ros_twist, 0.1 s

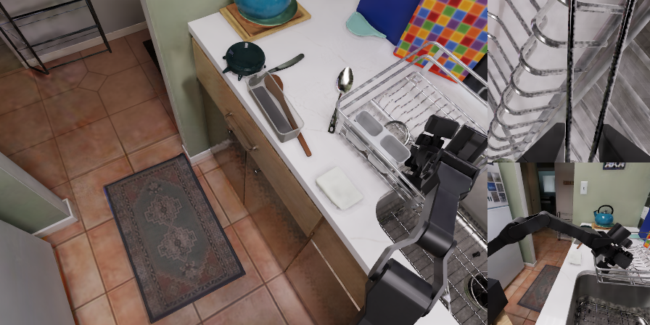R 600 299 307, 55 59 -60, -48 -37 -80, 14. Camera -9 150 982, 25 42 -87, 87 -50 1

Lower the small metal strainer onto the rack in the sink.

twist: {linear: {x: 0.015, y: -0.006, z: 0.051}, angular: {x: -0.02, y: -0.10, z: 0.08}}
gripper: {position: 0.011}
